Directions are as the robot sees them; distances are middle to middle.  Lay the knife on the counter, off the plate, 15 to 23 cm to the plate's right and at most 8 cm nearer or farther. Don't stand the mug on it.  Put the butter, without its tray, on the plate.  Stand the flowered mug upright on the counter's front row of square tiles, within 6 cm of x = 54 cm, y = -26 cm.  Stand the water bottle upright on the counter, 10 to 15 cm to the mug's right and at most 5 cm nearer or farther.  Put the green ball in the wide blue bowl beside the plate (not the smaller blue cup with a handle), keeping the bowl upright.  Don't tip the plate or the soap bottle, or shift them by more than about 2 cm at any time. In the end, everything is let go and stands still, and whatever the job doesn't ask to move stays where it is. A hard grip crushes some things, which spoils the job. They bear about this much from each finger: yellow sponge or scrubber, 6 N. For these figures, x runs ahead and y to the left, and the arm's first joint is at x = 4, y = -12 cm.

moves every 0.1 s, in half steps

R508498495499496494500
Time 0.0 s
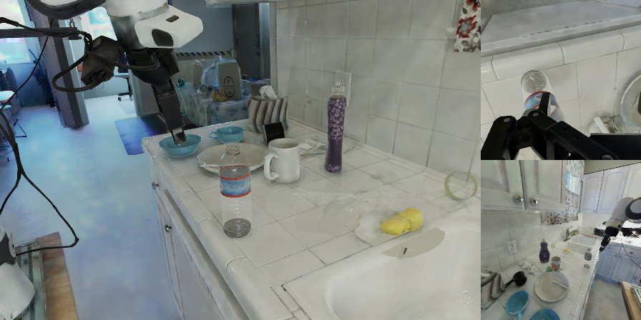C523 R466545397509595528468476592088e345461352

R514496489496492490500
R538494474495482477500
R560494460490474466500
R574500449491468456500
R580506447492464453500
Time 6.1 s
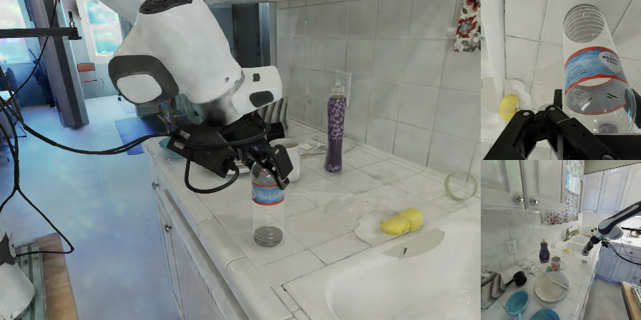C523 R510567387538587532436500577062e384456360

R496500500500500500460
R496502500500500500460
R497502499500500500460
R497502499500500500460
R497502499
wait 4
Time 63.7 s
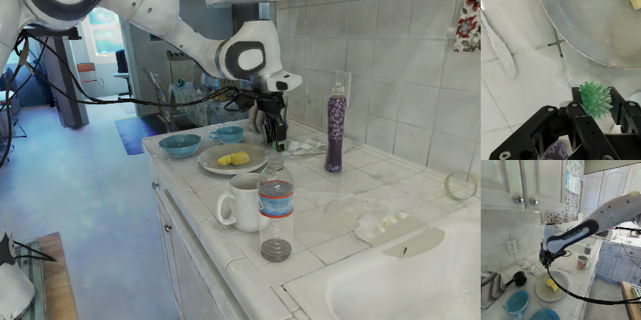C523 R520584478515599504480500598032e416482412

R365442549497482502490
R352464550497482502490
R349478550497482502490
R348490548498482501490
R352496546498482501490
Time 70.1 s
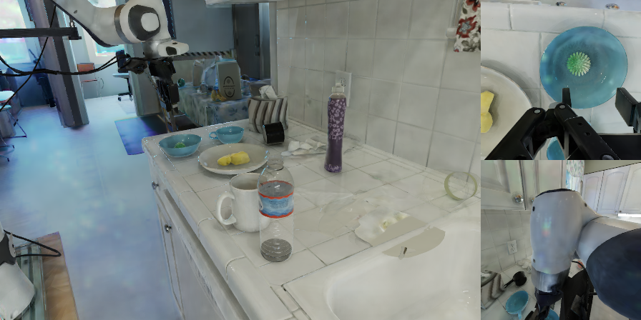C523 R440564511508600505451499587051e386462403

R492502498
R492502498
R494500499
hold
hold
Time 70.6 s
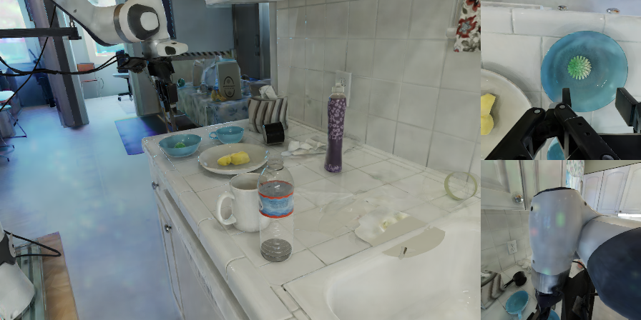C523 R439563510508600504450501587051e386462403

hold
R502502503
R502504503
R502504503
R501504502
hold
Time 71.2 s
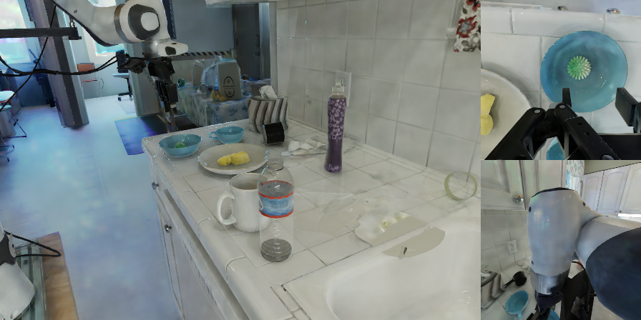C523 R439564511507600503450501587051e386463404

hold
hold
hold
hold
hold
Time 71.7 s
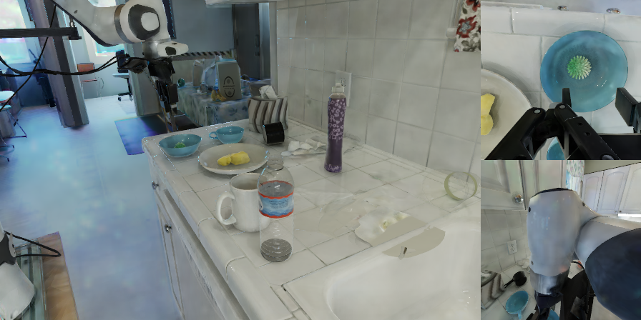C523 R439564511507600503450501587051e386463404

hold
hold
hold
hold
hold
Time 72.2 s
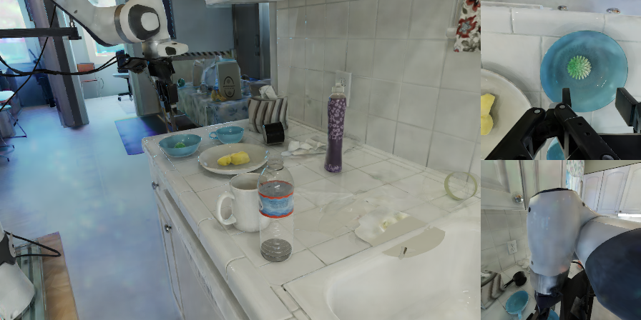C523 R439564511507600503450501587051e386463404

hold
hold
hold
hold
hold
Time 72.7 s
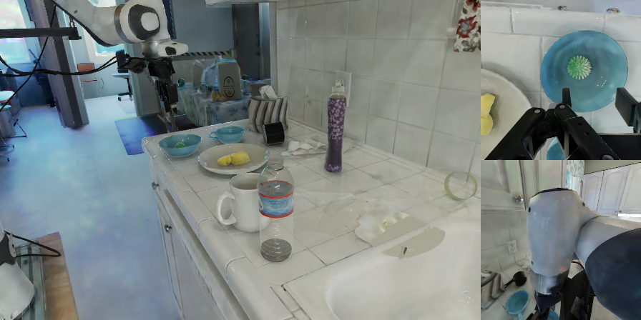C523 R439564511507600503450501587051e386463404

done
